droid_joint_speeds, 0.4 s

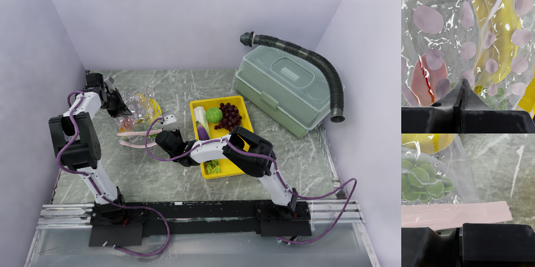R joints 65 125 74 15 42 21, 320 123 38, 86 26 -44, 32 -95 7, 0. L joints 10 103 73 -32 22 -20, 409 300 90, 50 -30 -81, 28 -84 47, 0. Camera -206 22 942, 51 -2 -86, -2 -100 1

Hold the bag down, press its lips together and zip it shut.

[-0.10, -0.18, -0.18, 0.04, -0.11, -0.08, 1.00, 0.00, 0.00, 0.00, 0.00, 0.00, 0.00, 1.00]
